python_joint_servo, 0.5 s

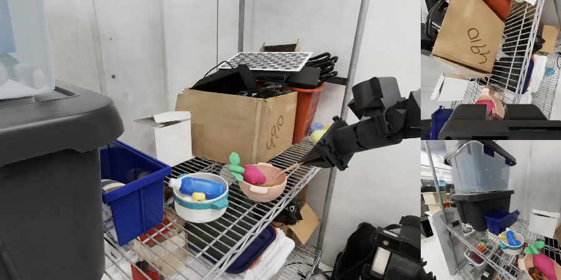R joints -36 113 67 12 -13 51, 458 -244 98, 79 -29 -54, -61 -31 -73, 3. Camera 241 291 358, 65 -67 -36, -72 -70 0
arm.servo_j([-0.629, 1.972, 1.173, 0.211, -0.231, 0.891])
arm.gripper.move(0.003)

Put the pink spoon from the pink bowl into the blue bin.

arm.servo_j([-0.624, 1.963, 1.368, -0.084, -0.215, 0.702])
arm.gripper.move(0.000)
